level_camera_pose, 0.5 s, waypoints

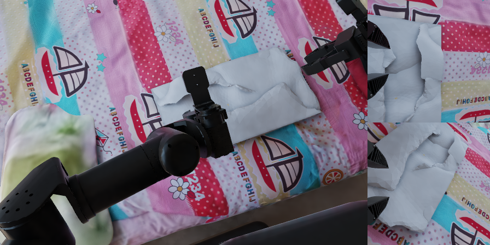R 343 805 426, -61 79 -7, 44 41 79, 45. L 41 809 287, -7 88 47, 96 -7 29, 39. Camera 929, 0 95 31, 100 0 0
R586701356439579493544541579045 L510702322493588547596493529039

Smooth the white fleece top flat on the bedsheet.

R569697359461591489505514599046 L519710323493588547597494525040
